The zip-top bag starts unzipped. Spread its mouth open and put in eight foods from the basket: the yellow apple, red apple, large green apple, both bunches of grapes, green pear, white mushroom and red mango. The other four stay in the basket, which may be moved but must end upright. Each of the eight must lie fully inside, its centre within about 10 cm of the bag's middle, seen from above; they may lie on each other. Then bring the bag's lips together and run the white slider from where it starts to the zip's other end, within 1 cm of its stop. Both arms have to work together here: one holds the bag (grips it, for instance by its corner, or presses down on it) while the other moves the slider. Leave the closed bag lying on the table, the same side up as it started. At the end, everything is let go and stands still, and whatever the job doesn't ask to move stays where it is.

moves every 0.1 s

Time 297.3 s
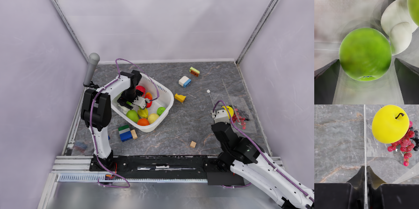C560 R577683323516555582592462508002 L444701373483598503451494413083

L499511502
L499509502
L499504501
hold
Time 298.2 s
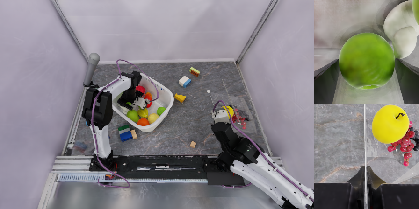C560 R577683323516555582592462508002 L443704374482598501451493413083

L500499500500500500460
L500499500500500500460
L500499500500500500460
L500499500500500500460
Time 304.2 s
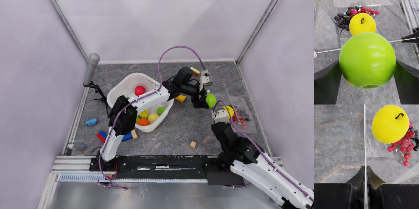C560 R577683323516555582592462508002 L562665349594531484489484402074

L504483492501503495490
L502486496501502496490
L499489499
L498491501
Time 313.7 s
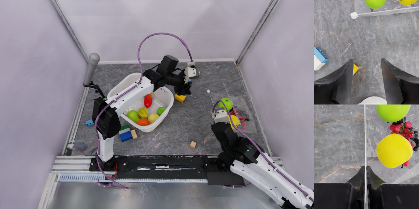C560 R577683323515555582592462509002 L537656362586550508504510401041

L445521486496502523500
L455519486496502519500
L454514487497502519500
L453510486498502519500
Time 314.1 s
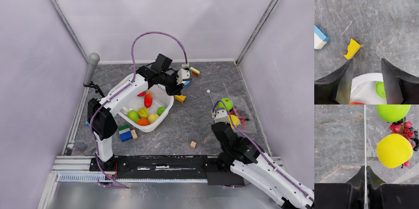C560 R577683323515555582592462508002 L526659363579561510503512401041

L447508487498502520500
L455506487497502517500
L453506487497501517500
L452508486497502519500
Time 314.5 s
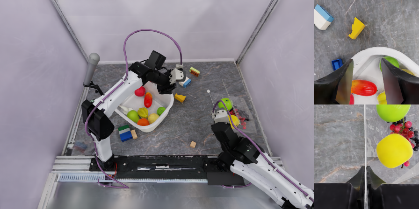C560 R577683323515555582592462508002 L514658364571570513502517402041

L446510485497502521500
L455509485496502517500
L453508485496501518500
L452508484496502518500
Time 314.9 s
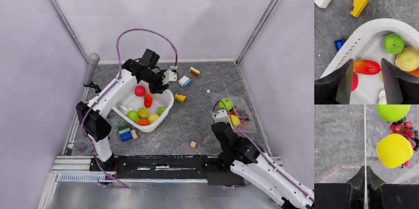C560 R577683323515555582592462508002 L501658365559579517499522402041

L446509484497501520500
L455508484496501517500
L454510484495501518500
L452517483494502520500
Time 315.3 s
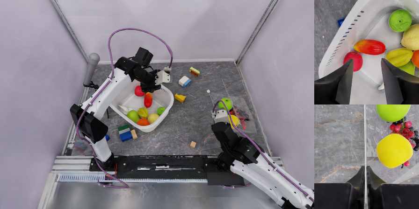C560 R577683323515555582592462508002 L489657366549584522497527404041

L448521483493502521500
L444525483490501524500
L442529480487501526500
L451531478485501524500
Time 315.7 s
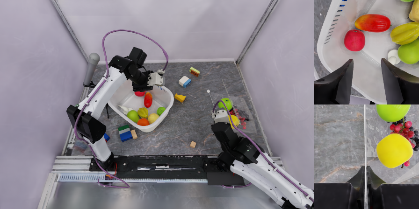C560 R577683323515555582592462508002 L476658368534591525493529404041

L451535478483501525500
L451539479482501525500
L455541479481501524500
L452546479480500525500
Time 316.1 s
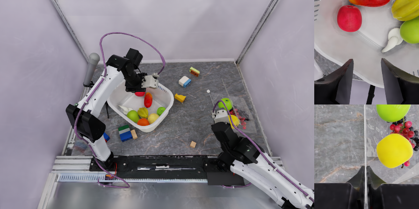C560 R577683323515555582592462508002 L464662369519595523490526404041

L454546479479500525500
L455544478479500524500
L466536478481501519500
L470533477482501518500
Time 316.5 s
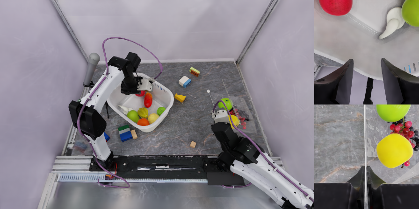C560 R577683323515555582592462508002 L455668369503598519488519403041

L474530476482501516500
L474530476482500515500
L475530476481500514500
L477529475482500513500
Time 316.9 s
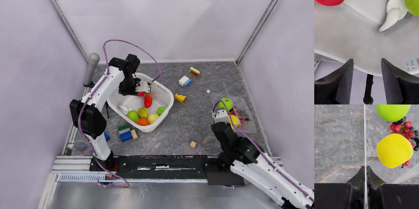C560 R577683323515555582592462508002 L450670370495598518487517402041

L480527475482500512500
L482526474482500512500
L482525476483500511500
L482526475482500511500
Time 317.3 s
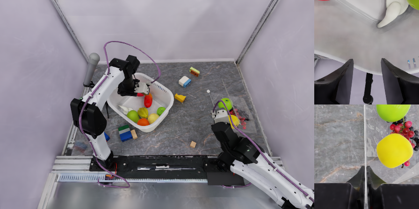C560 R577683323515555582592462508002 L447672370491598516486515402041

L484525475482500510500
L487523475483500509500
L490522475483500508500
L491521474484500507500
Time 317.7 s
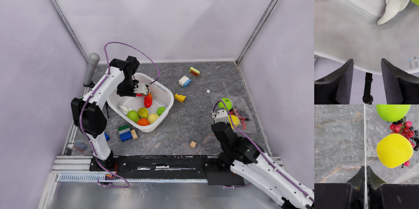C560 R577683323515555582592462508002 L446673370488598515486514402041

L491521474484500506500
L491521474483500506500
L493517477485500506500
L494511481488500505500
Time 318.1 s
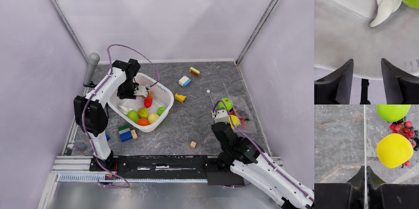C560 R577683323515555582592462508002 L445678367485599507486505401041

L495504484492500503500
L497499488495500502500
L499497493
L500497497
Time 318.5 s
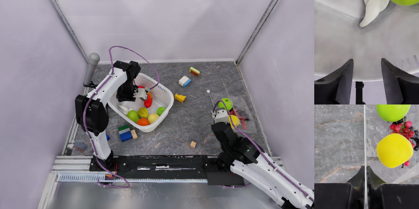C560 R577683323515555582592462508002 L443679364482598501485498401041

L501497500
L501497502
L501497502
L501497503
L501498503
L501498503
L501498502
L501498502
L501498502
L501513501501505499500
L502528499500511499500
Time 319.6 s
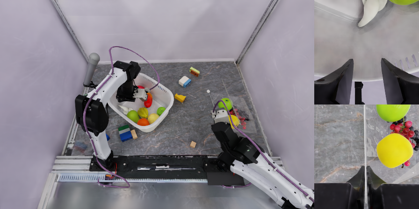C560 R577683323515555582592462508002 L443680363482598500485497401041

L502530497499511500500
L503535497499515500500
L505535501501516499500
L505532501501516499500
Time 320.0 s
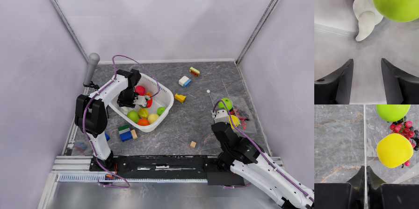C560 R577683323515555582592462508002 L442691361481598499474494404041

L504530502501512499500
L504525506502509498500
L503520505502506498500
L501520502501505499500
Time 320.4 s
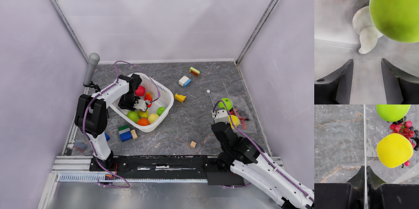C560 R577683323515555582592462508002 L443697362482598501468495405041

L500519501501504499500
L499520499500503500500
L499519499
L500514499
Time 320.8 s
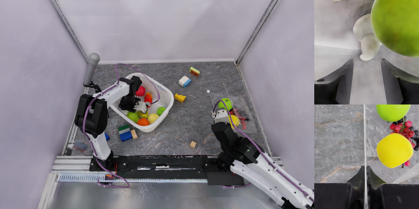C560 R577683323515555582592462508002 L443701362483598503467497406041

L499515498
L499516497498502501500
L498519496497502501500
L497519496497502501500
